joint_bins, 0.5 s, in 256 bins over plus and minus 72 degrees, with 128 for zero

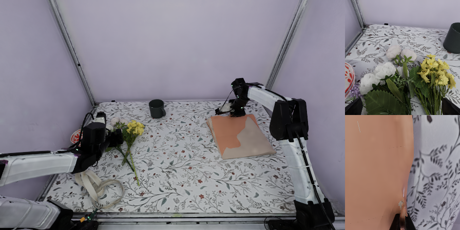R joints 10 144 130 -55 2 -86, 565 -313 46, 36 1 -93, 93 9 36, 8. L joints -24 74 26 20 -27 -15, 355 322 129, 91 8 -40, 10 -99 3, 93. Camera -168 25 674, 76 1 -65, 0 -100 -2

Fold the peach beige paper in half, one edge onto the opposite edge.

128 129 130 126 128 128 9 128 128 128 128 128 128 255
